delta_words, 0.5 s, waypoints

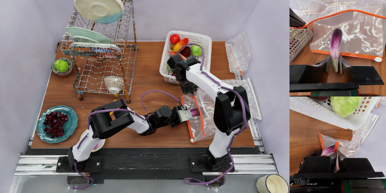R 246 833 492, 41 87 28, 87 -46 16, 2. L 207 922 408, 88 30 38, 31 25 -92, 26. Camera 954, 1 87 49, 100 -1 0

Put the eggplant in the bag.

R left 2 up 2 away 3 tipnear 2 cw 1 tipright 1 close 2 L left 2 up 7 near 2 tipnear 5 ccw 1 tipleft 2 close 26
